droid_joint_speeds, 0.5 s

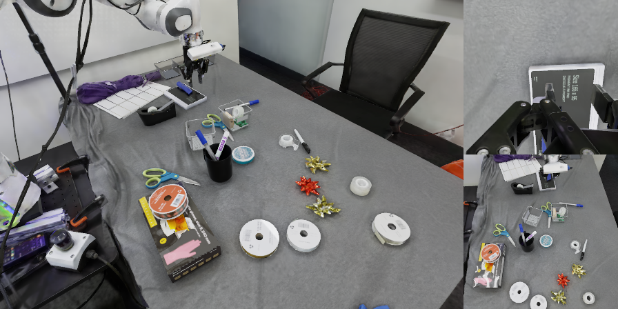R joints 13 51 5 -75 -1 126 -76, 709 225 108, -2 5 -100, -100 -3 2, 46. Camera 264 -721 618, 40 62 -67, 82 -57 -5

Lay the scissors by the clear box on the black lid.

[0.06, -0.01, -0.20, -0.13, -0.21, 0.02, 0.12, 0.48]
